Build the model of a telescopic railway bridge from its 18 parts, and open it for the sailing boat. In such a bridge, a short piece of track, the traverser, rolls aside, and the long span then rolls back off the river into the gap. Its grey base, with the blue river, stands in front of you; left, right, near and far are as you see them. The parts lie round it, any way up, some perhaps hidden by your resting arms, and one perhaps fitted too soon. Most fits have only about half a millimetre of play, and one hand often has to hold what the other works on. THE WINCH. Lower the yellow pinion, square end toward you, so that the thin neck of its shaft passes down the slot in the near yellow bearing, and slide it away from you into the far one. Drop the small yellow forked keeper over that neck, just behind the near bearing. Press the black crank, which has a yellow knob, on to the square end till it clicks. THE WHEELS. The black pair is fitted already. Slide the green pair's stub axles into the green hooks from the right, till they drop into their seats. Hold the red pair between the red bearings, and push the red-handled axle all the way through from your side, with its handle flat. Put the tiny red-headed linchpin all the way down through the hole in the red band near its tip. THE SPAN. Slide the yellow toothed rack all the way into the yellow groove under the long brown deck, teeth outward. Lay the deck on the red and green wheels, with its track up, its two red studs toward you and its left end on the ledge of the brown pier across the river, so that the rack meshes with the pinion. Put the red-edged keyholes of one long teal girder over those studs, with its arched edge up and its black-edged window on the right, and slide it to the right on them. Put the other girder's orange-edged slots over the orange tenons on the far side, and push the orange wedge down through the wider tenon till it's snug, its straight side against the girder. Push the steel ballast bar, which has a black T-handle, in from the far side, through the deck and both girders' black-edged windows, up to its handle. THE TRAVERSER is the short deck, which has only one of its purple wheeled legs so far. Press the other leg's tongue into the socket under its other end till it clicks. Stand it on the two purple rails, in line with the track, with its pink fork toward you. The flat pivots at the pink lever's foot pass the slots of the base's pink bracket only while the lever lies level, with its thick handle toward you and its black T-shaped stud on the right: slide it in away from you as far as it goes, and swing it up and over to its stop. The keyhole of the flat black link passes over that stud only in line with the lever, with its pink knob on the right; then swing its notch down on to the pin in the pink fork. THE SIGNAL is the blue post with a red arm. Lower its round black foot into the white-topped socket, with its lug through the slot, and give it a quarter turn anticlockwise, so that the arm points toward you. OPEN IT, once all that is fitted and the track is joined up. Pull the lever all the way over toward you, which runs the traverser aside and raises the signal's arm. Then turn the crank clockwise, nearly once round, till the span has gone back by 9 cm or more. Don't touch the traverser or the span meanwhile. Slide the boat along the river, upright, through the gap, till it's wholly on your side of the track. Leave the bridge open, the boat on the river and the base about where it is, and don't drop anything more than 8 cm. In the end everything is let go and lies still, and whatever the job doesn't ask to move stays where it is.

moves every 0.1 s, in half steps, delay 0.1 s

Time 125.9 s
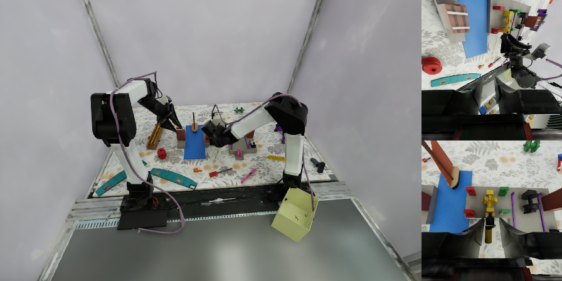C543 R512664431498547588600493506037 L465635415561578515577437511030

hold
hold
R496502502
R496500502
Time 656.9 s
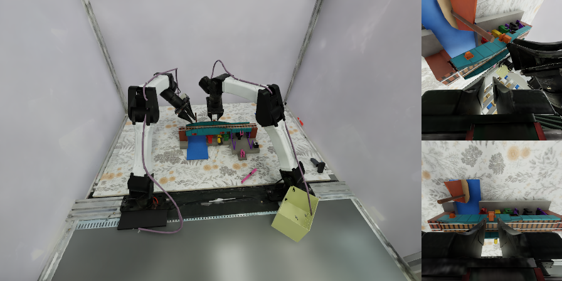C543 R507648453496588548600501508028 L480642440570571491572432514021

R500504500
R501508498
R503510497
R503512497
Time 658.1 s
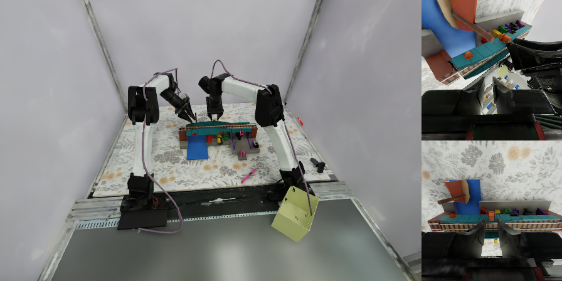C543 R507648453496588547600500508028 L480642440570571491572432514021

R500496500502500501490
R500494503502500501490
R500494503502500501483
R500494503502500501490
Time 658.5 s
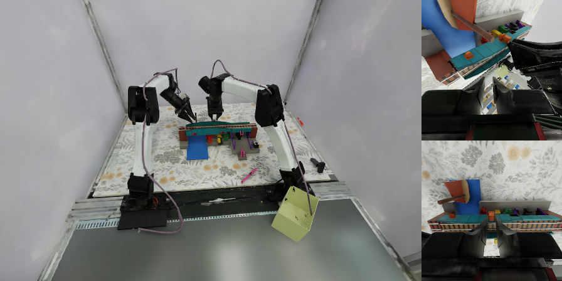C543 R507648453496588547600500508016 L480642440570571491572432514021

R500494503502500501493
R500494503
R499494502
R499494502
R499494502
R500494500
R500496500
R499496502
R499496502
R500496500
R499496502
R500496500
R500496500
hold
R500496500
R500496500
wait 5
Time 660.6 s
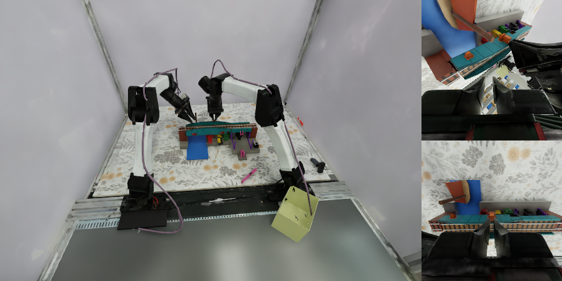C543 R507648453496588548600500508009 L480642440570571491572432514021

R501504498
R503510500
R503512500
R500510500
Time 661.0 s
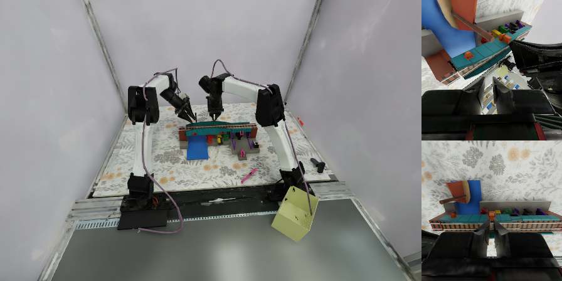C543 R507648453496588548600501508009 L480642440570571491572432514021

R500506500
R500504500
R500504500
R500504500
R501504498
R503504500
R501504498
R502504501
hold
R500504500
R500506500
R500506500
R500504500
R500504500
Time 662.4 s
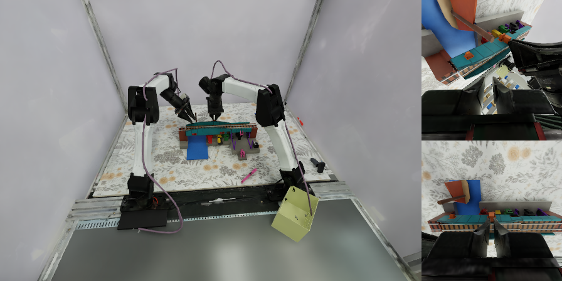C543 R507649453496588548600501508009 L480642440570571491572432514021

R500504500
hold
R500504500
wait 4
R500496500
R501488498
R501472498
R501456498
R515448495500502497500
R528454489497506497500
R560482473492510491500
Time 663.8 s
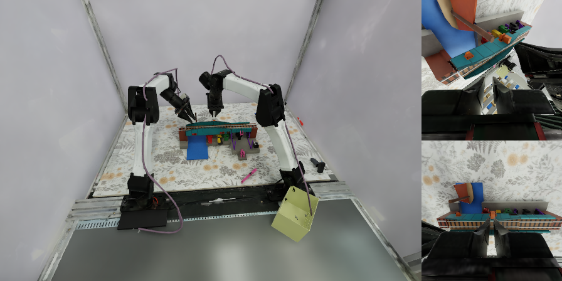C543 R507642453494587549600502508009 L480642440570571491572432514021

R581484461492516491500
R599486456492520491500
R602478458497522492500
R598482463497524492500
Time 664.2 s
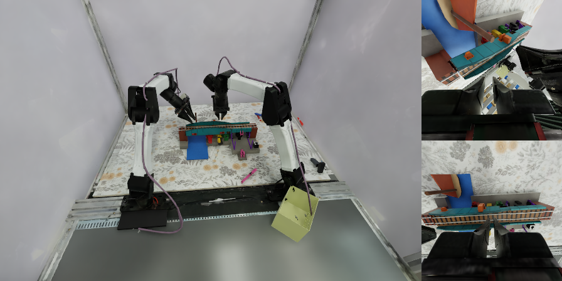C543 R518643447502589545600497502009 L480642440570571491572432514021

R568490476498518493500
R565498477497518492509
R570504471496518489509
R588510459493520486507
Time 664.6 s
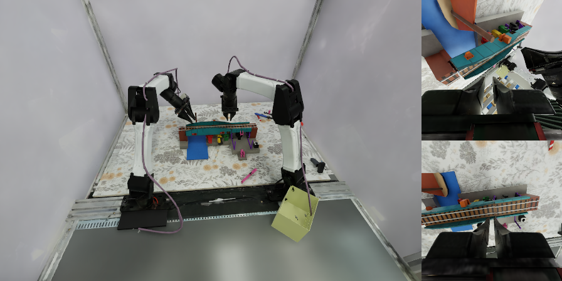C543 R528643442509590543600493495017 L480642440570571491572432514021

R574498469498518490500
R574494472499518492506
R577498469498518490506
R589506461495520488500
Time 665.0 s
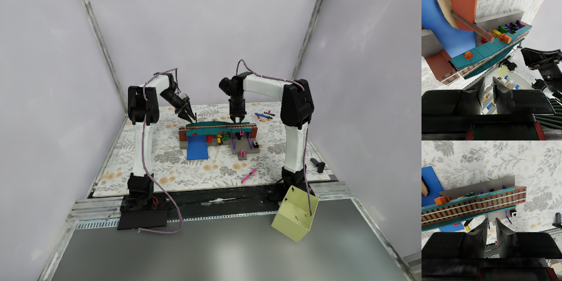C543 R540644437516590540598488488022 L480642440570571491572432514021

R573504470498518490500
R573502470498520490505
R576504467499520489505
R588508459496522486500
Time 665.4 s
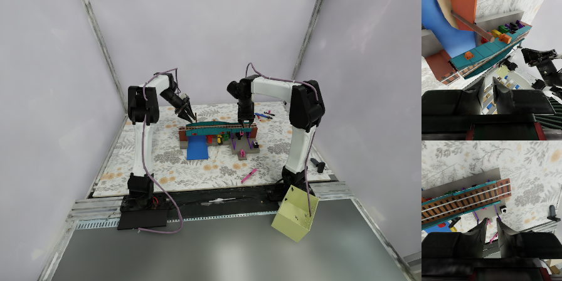C543 R550646432523590537597483480027 L480642440570571491572432514021

R574504469498520487500
R573502470499522489505
R576506467499522489505
R589512455496526486500
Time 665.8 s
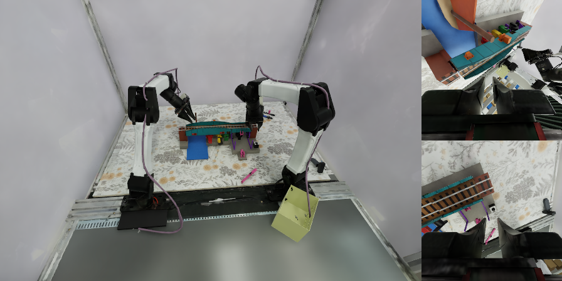C543 R561647427530589533594479472031 L480642440570571491572432514021

R574506466499522489500
R571504469500522487506
R576508467500524487506
R588512459499528486500
